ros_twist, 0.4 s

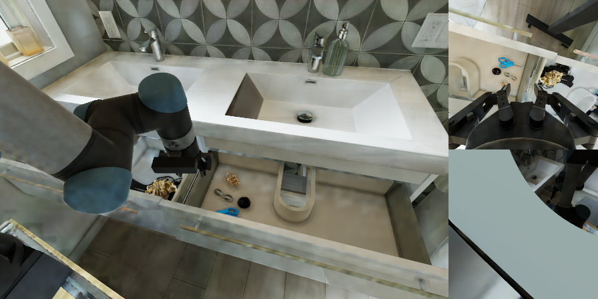R 365 -269 -27, 16 6 -99, -26 97 2, 56. Camera 28 -505 445, 66 26 -70, 30 -95 -6

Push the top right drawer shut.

twist: {linear: {x: -0.205, y: 0.115, z: -0.043}, angular: {x: -0.03, y: 0.17, z: -0.48}}
gripper: {position: 0.056}
